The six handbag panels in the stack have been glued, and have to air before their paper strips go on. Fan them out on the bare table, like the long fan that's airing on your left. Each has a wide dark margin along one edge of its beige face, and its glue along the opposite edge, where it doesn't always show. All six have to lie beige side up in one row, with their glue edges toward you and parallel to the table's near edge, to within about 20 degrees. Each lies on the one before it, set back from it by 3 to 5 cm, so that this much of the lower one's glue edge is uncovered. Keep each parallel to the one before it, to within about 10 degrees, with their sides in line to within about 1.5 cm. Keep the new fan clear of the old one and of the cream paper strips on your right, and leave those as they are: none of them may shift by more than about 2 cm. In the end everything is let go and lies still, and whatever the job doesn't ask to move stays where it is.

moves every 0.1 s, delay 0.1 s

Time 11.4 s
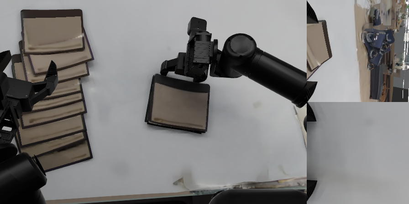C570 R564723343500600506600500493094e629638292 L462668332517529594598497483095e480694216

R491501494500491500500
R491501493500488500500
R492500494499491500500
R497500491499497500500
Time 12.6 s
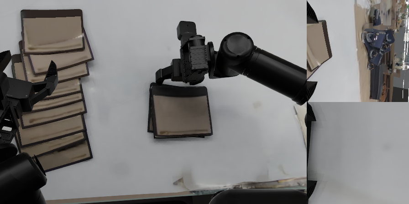C570 R560719337499600504600501507095e628635293 L462668332517529594598497483095e480694216

R502485500499500499500
R501484500
R500485502
R500487497
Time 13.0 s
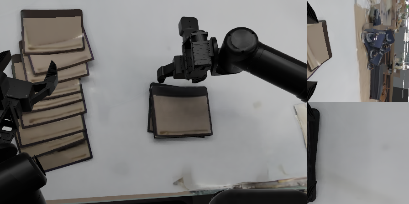C570 R560713337500600503600500507095e629632294 L462668332517529594598497483095e480694216

R501488492
R501489490499500500500
R500489490
R500488490
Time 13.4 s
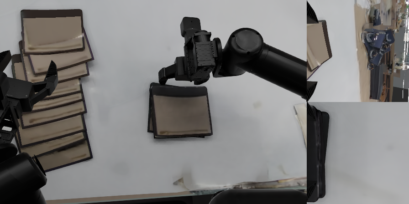C570 R561709333501600502600499507095e632630293 L462668332517529594598497483095e480694216

R500488489e508488499
R500489490e507487499
R502493489
R502497487
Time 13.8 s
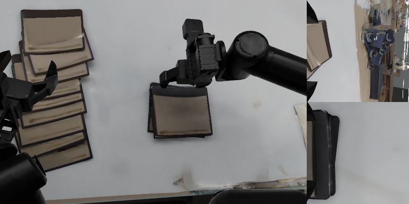C570 R561705328500600502600500507095e635627293 L462668332517529594598497483095e480694216

R502498485499500500500
R502498485
R502499485
R502499485
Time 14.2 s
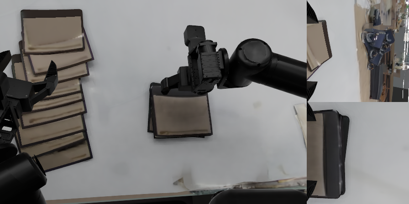C570 R561704322500600502600500507095e638626292 L462668332517529594598497483095e480694216

R502499485e507492498
R502499488e504491499
R502498489
R502498487
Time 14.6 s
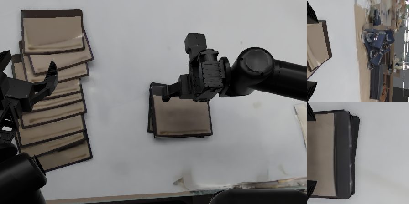C570 R562704317500600501600500507095e640625291 L462668332517529594598497483095e480694216

R502498485
R502498485
R502498485
R502499486
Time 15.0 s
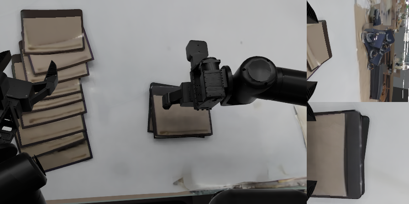C570 R562703312500600501600500507095e642625290 L462668332517529594598497483095e480694216

R502499486
R502499488e503493499
R502499488e502492499
R502498488
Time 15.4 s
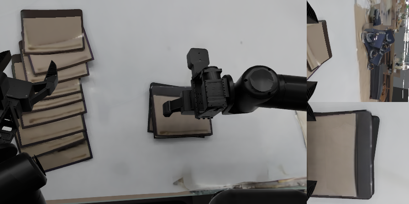C570 R562703306500600501600500507095e644624289 L462668332517529594598497483095e480694216

R502498485
R502498485499500500500
R502499485
R502499485
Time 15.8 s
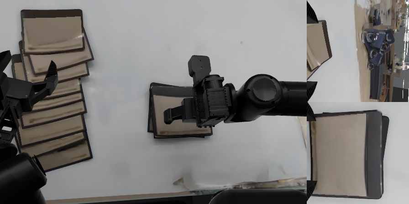C570 R563702300500600501600500507095e646623288 L462668332517529594598497483095e480694216

R502499485
R502499488
R502499489
R502500490e501494500
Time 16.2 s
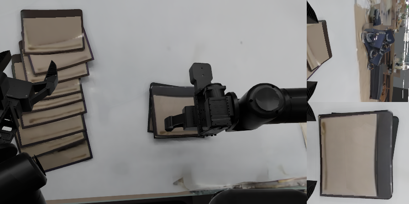C570 R563701295500600501600500507095e647623288 L462668332517529594598497483095e480694216

R502500490e500494500
R502499492
R501499492
R502499493
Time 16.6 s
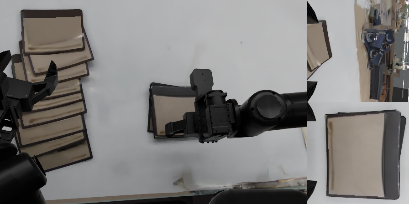C570 R563701292500600500600500507095e647622288 L462668332517529594598497483095e480694216

R502499494
R502499495
R501500495
R501500495
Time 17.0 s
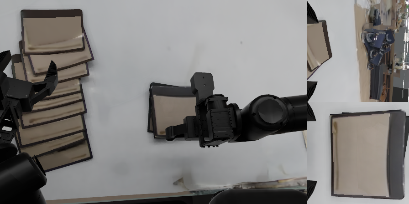C570 R563701289500600500600500507095e647622287 L462668332517529594598497483095e480694216

R502500495
R502500496
R502500496
R501500496
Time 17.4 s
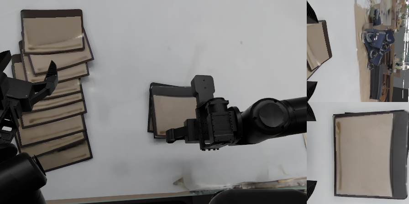C570 R564701288500600501600500507095e648622287 L462668332517529594598497483095e480694216

R501500496
R501500496
R502500496e499495501
R502500496e499495501
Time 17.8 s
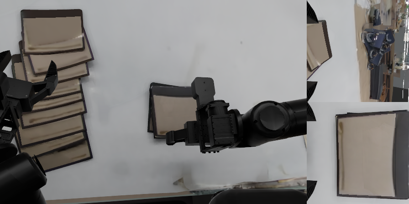C570 R564701286500600500600500507095e648622287 L462668332517529594598497483095e480694216

R501499497
R501500496
R501500497
hold
